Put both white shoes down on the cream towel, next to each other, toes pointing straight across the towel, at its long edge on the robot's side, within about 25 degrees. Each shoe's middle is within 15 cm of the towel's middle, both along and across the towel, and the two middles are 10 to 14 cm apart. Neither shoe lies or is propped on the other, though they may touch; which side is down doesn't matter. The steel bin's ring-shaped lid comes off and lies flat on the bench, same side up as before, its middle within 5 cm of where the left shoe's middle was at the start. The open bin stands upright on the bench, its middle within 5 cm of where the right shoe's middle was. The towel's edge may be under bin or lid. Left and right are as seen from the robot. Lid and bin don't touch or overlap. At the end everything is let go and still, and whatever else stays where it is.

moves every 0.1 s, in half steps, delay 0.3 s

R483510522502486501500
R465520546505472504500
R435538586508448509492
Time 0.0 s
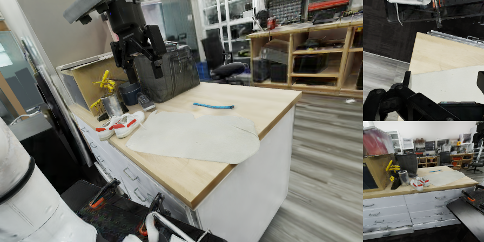C528 R473530357503599484418512556088e393444278

R410552618512430511492
R395562634512418514489
R391566640511412516495
R391568643508410519491
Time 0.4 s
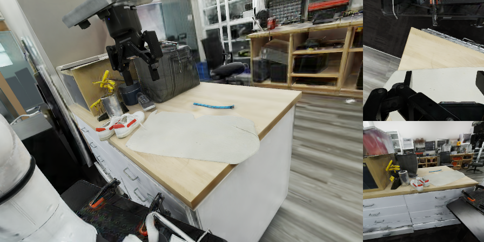C528 R468533364504599486410509543083e395443278

R394568643505410519495
R396568647504410521491
R398564651501410521495
R398562656500410520489
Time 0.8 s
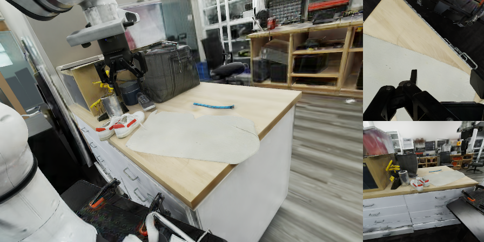C528 R451542384501600492400501501071e404440283

R399564659497410520494
R398566661494410521490
R396568662493410520495
R396574662491412518492
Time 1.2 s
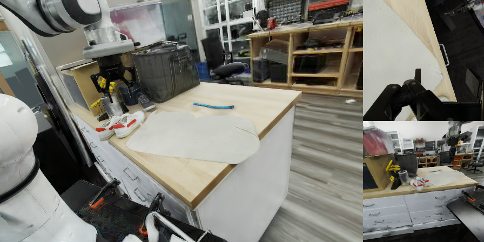C528 R434552403496600493410493457061e411437301

R395578661488412519500
R399580649487416518495
R403580637485420516500
R425568609488436513500
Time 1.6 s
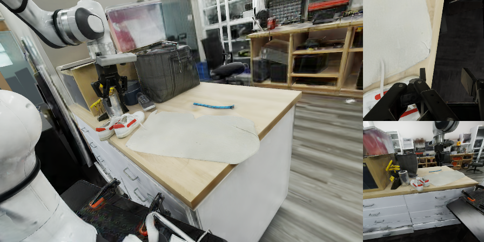C528 R418561424493599487439485422051e413440326

R446554584488450509500
R476530555491468506500
R496508532494480501500
R507494518496488499500
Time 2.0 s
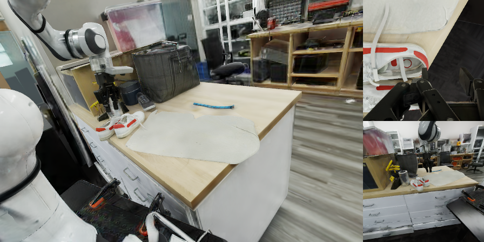C528 R403573441492597479472477407047e412449349

R508486509498492499500
R509486504498494499500
R509488502498494499500
R507492500
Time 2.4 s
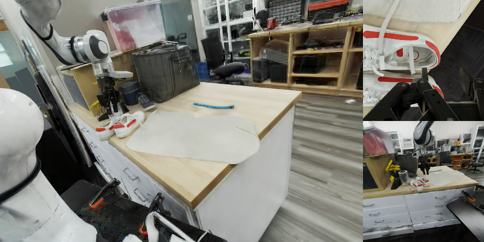C528 R400577446492597476480475405047e411455357

R506494499
R504498501
hold
hold
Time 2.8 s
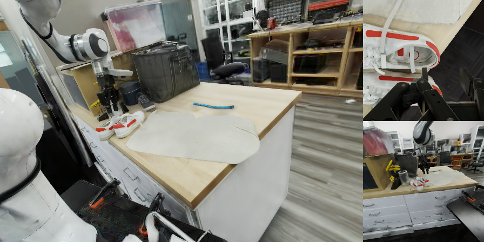C528 R401576446493597475483474405047e411455357

hold
hold
hold
R495532496
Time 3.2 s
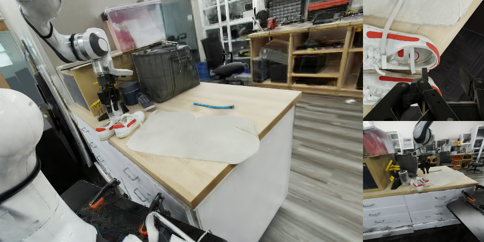C528 R401576446493597475483474405047e411455357

R492562497
R490588493
R489606492
R490602487
R492592484
R493568482
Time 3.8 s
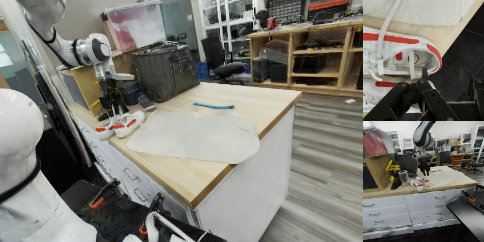C528 R401583445493596473483472405047e412457360

R495548481506502499500
R495526486506502499500
R498512493507502498500
R497506498507502498460
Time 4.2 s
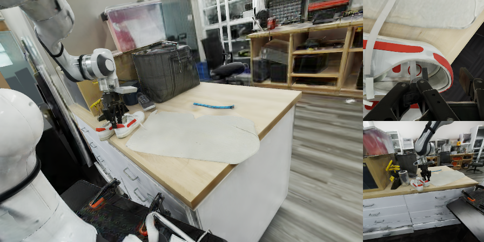C528 R400596443493596472483471406047e412461364

R497504500507502498460
R497504500506502499460
R497504500506502499467
R497504498506502499476
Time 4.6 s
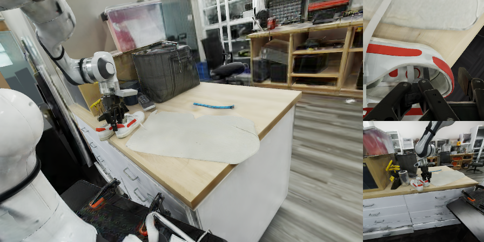C528 R400598442493596472484471406039e412462365

R498502499506502499481
R498502499506502499482
R500502500503502500482
hold
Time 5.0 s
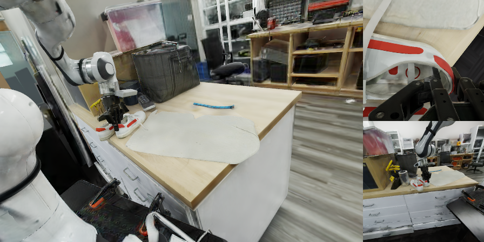C528 R399598442493596473484472405019e412462365

hold
hold
hold
hold
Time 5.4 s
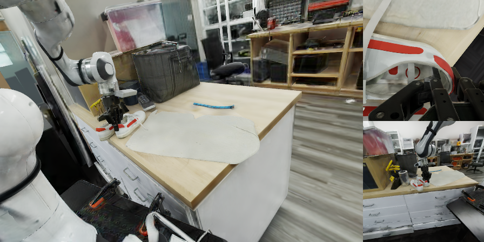C528 R399598441493596474484473405019e411461364

hold
R500474500
R500446500
R509402502500514500490
R519358502500526500490
R543362500497556500490
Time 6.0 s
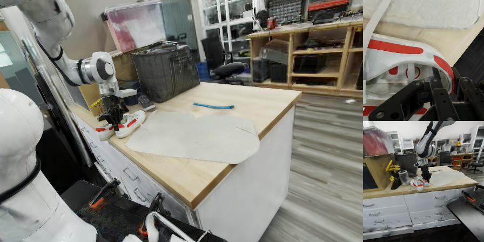C528 R399598442493596475483474405019e412460363

R560384498496582502490
R574424496495600506490
R580458493494608508490
R580476498494612508490
